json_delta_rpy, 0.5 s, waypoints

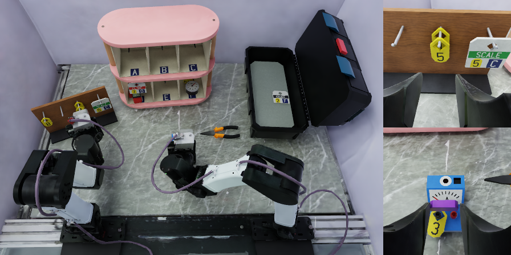R 278 26 84, 97 7 -25, 7 -100 -1, 36. L 351 367 125, 92 40 -2, 40 -92 0, 41. Camera -185 13 961, 52 -3 -85, -2 -100 2

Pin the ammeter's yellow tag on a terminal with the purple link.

{"right": {"position": {"x": 0.1, "y": -0.3, "z": -0.1}, "grip": 0.00}, "left": {"position": {"x": 0.8, "y": -0.1, "z": -1.8}, "rotation": {"roll": -0.1, "pitch": 0.5, "yaw": 0.4}, "grip": 0.48}}
